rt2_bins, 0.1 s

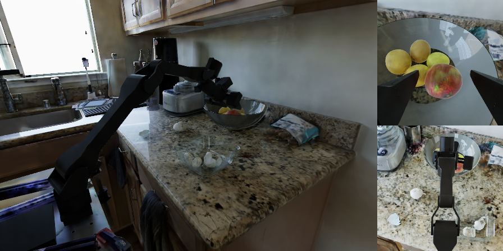R 651 103 115, 77 -11 -63, -6 -99 11, 85. Camera 17 -476 360, 53 77 -36, 82 -58 -3

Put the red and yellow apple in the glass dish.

0 128 127 123 126 130 127 0
